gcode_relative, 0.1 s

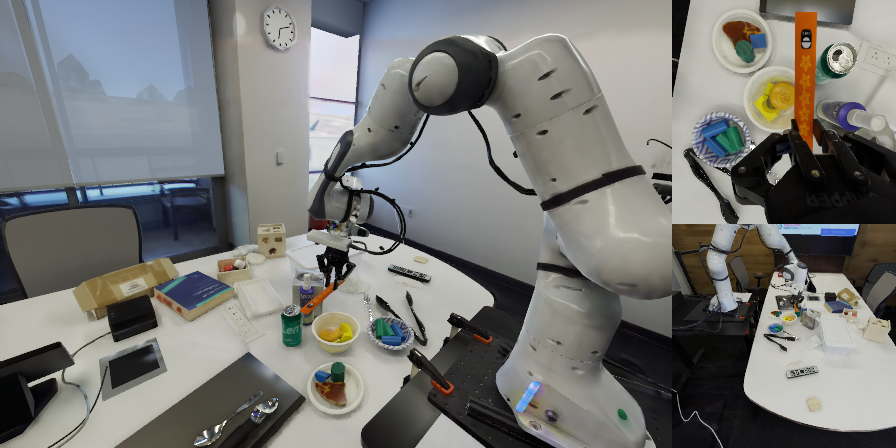R 548 39 181, -6 22 -97, 96 29 0, 27. Camera -1 556 657, 68 -65 -34, -68 -73 4

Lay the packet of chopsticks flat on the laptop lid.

G91 G1 X-1.5 Y14.2 Z0.9 A0.0 B0.0 C-0.2 S0.4
